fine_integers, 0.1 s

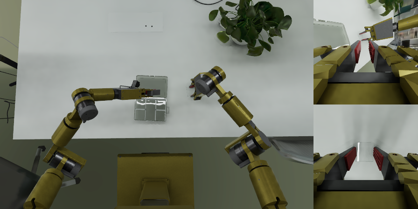R 581 -201 17, 0 15 -99, -99 -12 -2, 41. L 544 -8 199, 15 -77 -62, -23 -64 73, 19. Camera 323 -14 1356, 14 0 -99, -1 -100 0
58121,-20096,1653,-22646,20038,1585,4054,54416,-823,19852,22499,-1899,2939,1866

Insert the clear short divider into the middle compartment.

58121,-20096,1645,-22645,20040,1587,3856,54412,-825,19841,22500,-1898,2941,2116
